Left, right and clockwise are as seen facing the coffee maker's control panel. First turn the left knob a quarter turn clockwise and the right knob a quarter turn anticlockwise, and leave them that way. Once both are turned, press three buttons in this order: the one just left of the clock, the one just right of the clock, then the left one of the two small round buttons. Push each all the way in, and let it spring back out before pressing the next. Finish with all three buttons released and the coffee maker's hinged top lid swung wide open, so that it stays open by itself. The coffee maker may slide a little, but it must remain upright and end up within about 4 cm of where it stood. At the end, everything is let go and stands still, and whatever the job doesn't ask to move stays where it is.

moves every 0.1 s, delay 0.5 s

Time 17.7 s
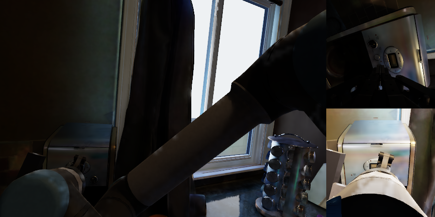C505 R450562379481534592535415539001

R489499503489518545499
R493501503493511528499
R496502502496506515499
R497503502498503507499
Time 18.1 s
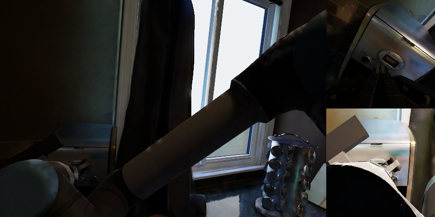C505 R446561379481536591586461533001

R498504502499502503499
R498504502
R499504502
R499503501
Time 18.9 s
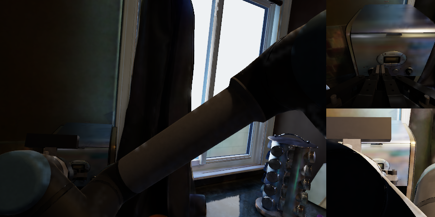C505 R443560379481537591598501520001

hold
hold
R499499504
R498499508500499500499
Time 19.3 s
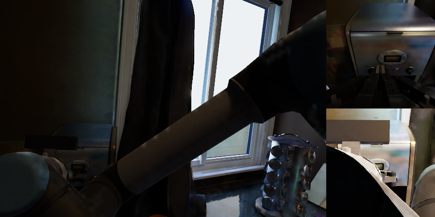C505 R443561380482537591598500520001

R497499510
R497499510
R497500509
R497500509
R498500506
R498500504
R499500502
hold
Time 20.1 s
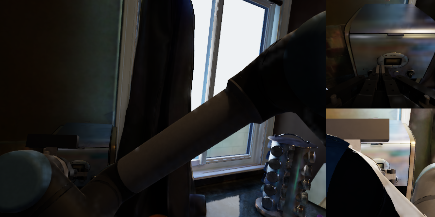C505 R442560382481537591598500520001

hold
R500500498
R501500494
R509499494
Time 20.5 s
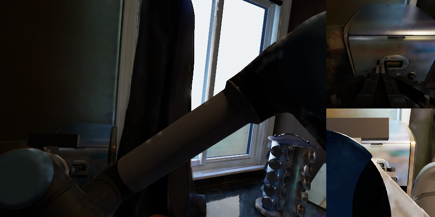C505 R442560383481537591598500521001

R517499494
R529497498
R538495501
R538494505
R535494508
R525494509
R516495509
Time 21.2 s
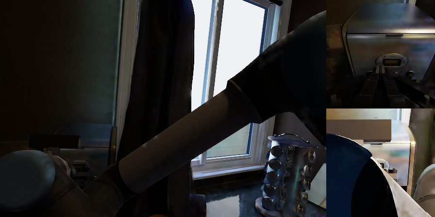C505 R444561383481537591598500520001

R509496508
R504496508
R502496505
R502496503
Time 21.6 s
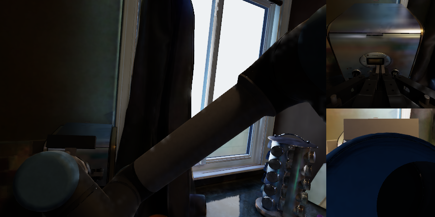C505 R452560384481537591598500521001

R502497502
R502497502
R502497502
R502497502
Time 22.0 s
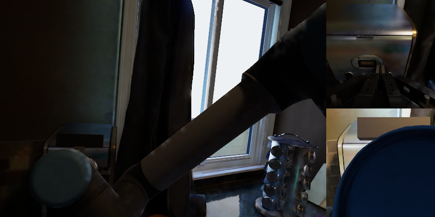C505 R455560386481537591598500521001

R502497502
R502497502
R502497498
R503497494
R498503491
R492508489
R482517488
R474525488
R473527491
R474525494
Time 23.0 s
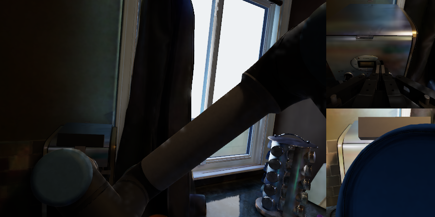C505 R455560386481537591598500521001

R480519498
R486513501
R491507503
R494504504
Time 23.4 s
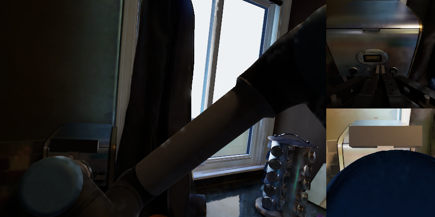C505 R450564383481537591598500520001

R497502503
R498501502
hold
hold
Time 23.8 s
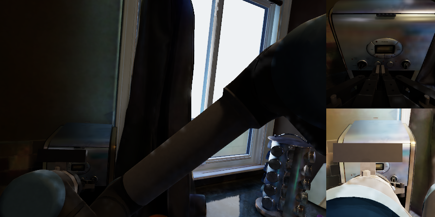C505 R446568383481537591598500520001

hold
R500501497
R501501494
R503489492
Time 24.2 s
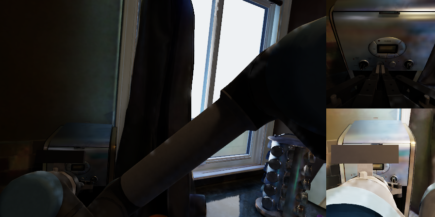C505 R445569384481537591598500521001

R505478492
R507460494
R509446497
R509443500
R508445502
R506457504
R505468505
R503479506
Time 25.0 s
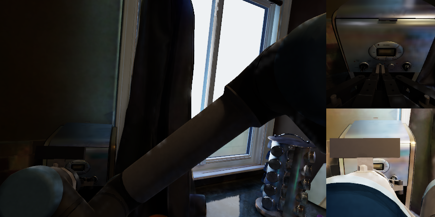C505 R446564383481537591598500520001

R502485505
R501490505
R500492504
R500494502
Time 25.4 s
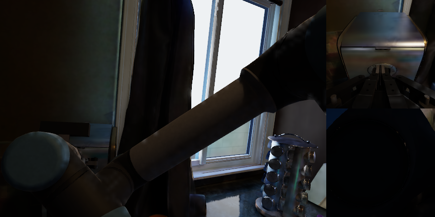C505 R448552383481537591598500521001

R500494501
R500494500
R500494500
R500495500
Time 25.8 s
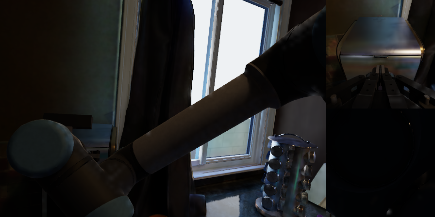C505 R448550385481537591598499521001

R500496500
R500498500
hold
hold
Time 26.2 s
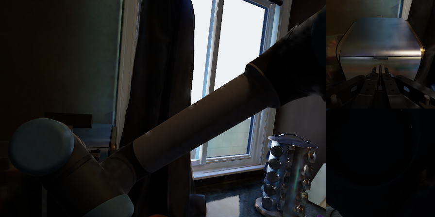C505 R448550385481537591598499521001

hold
hold
R500500501
hold
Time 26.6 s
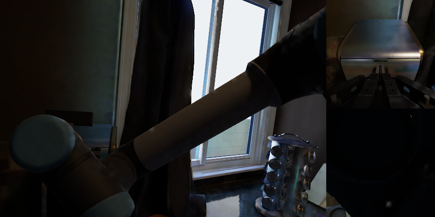C505 R448548385481537591598500521001

R500498502
R500497502
R500495502
R499494502
R499491501
R500488501
R500482501
R500477502
R500466503
R499456504
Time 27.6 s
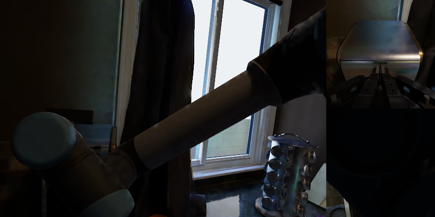C505 R448547386481537591598500521001

R499444508
R498436512
R497429519
R495425526
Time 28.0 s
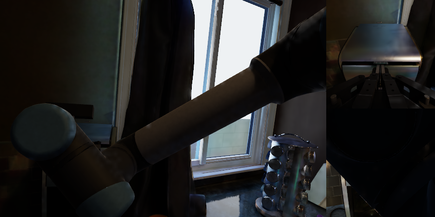C505 R448544386481537591598500521001

R494424534
R492425541
R491431549
R489436555
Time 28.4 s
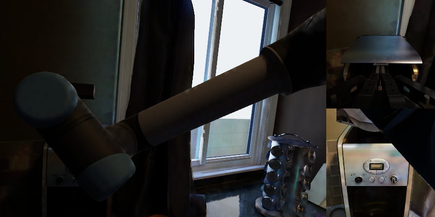C505 R447530388481537591598500521001

R489446558
R488454560
R488466558
R488475555
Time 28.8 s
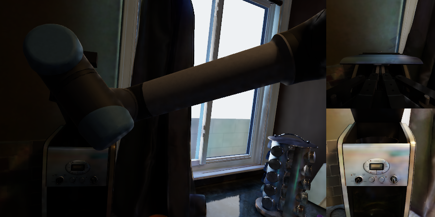C505 R446515395481537591598500521001

R489484547
R491490539
R493495529
R494498522
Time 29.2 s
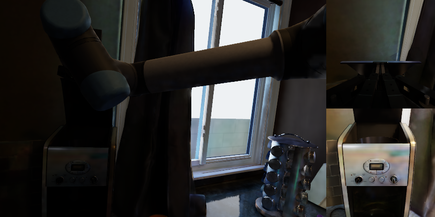C505 R443500408481537591598501521001

R496500514
R497501509
R498502505
R499502503
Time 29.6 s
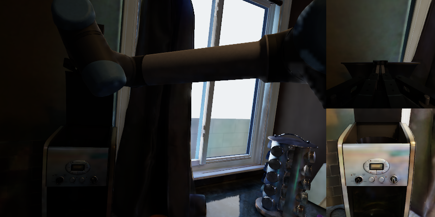C505 R441495420481537591598500521001

R499502501
R499502501
R499502501
R499502501
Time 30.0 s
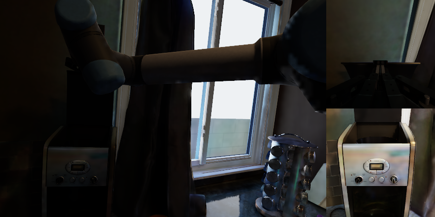C505 R440494424481537591598500521001

R499502500
R499502500
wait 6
R502500491
R504500484
R507500468500500500540
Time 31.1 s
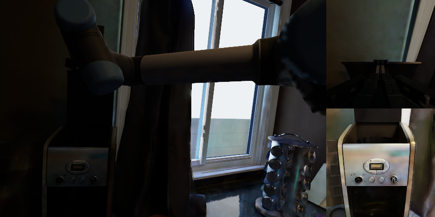C505 R440494425481537591598500521001

R511498454500500500540
R513497445500500500540
R514496440500500500540
R513496447500499500540
R511496456500499501540
R508496470500499501540
R506496481500500501540
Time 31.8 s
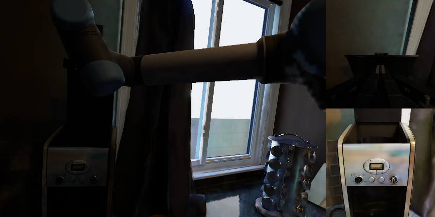C505 R441495419481538591598500520009

R504496489500500500530
R503496493500500500516
R502496496
R502497497
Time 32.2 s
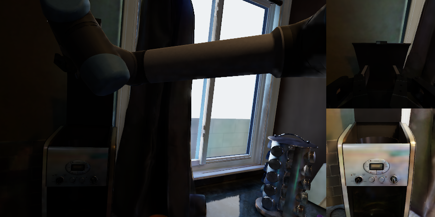C505 R443495407481538591598499521048

R502497497
R502498498
R501498499
hold
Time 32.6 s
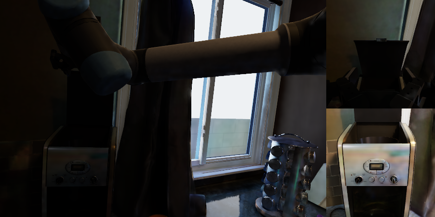C505 R444495403481538591598499521085

hold
hold
hold
hold
